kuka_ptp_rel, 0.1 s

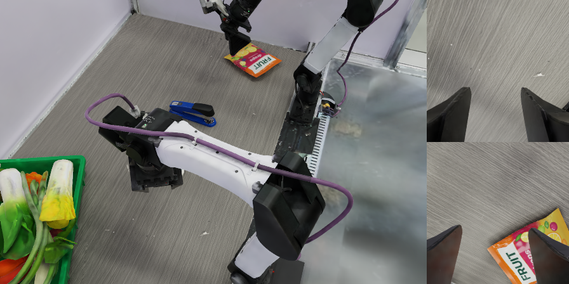R joints -11 70 60 -53 -22 -36, 267 -309 163, 47 29 -83, 52 -85 0, 69. L joints -14 79 70 -63 17 44, 257 214 165, 20 -36 -91, -87 -49 1, 50. Camera 4 561 868, 20 -57 -80, -94 -34 0

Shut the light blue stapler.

R: GRIP(69.5)
L: PTP_REL {A1 -0.10, A2 -0.02, A3 0.03, A4 0.09, A5 0.01, A6 0.19}
L: GRIP(49.7)
